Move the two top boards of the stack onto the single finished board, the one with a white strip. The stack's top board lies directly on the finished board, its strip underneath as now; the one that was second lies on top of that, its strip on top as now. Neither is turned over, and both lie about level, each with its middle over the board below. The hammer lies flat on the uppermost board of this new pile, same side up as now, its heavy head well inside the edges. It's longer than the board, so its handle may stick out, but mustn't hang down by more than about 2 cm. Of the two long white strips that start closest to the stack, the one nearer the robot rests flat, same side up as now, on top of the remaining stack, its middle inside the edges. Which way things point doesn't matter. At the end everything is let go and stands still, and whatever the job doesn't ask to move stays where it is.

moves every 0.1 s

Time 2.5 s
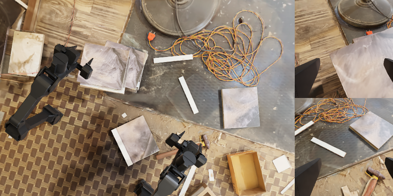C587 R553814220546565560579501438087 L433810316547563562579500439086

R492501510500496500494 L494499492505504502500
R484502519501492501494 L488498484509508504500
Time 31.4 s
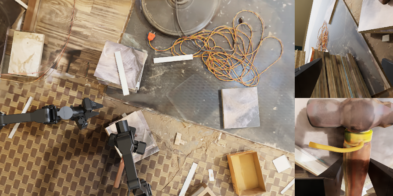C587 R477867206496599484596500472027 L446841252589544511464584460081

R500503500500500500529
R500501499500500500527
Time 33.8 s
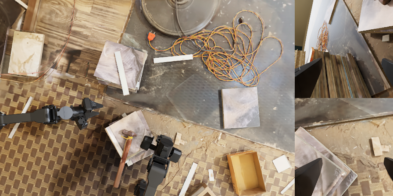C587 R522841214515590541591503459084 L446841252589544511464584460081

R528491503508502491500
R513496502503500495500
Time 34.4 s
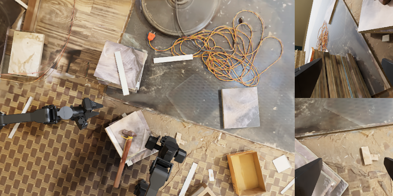C587 R527839215521587545591500458084 L446841252589544511464584460081

hold
hold
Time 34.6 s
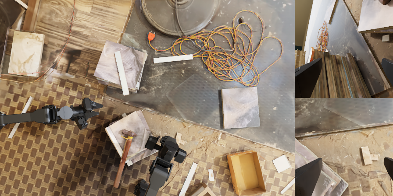C587 R527839215521587545591500458084 L446841252589544511464584460081

hold
hold
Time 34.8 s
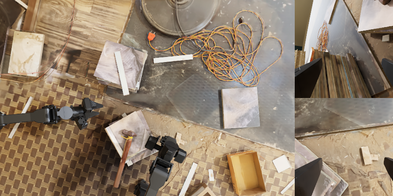C587 R527839215521587545591500458084 L446841252589544511464584460081

hold
hold
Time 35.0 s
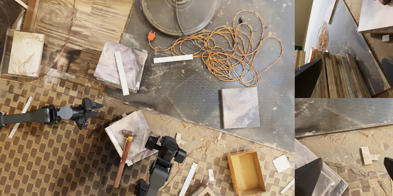C587 R527839215521587545591500458084 L446841252589544511464584460081

hold
hold
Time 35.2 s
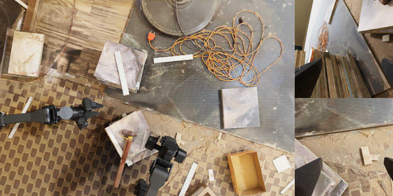C587 R527839215521587545591500458084 L446841252589544511464584460081

hold
hold
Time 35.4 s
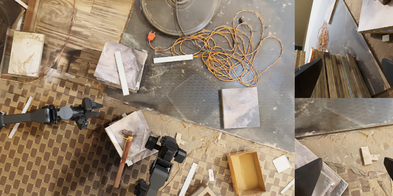C587 R527839215521587545591500458084 L446841252589544511464584460081

done
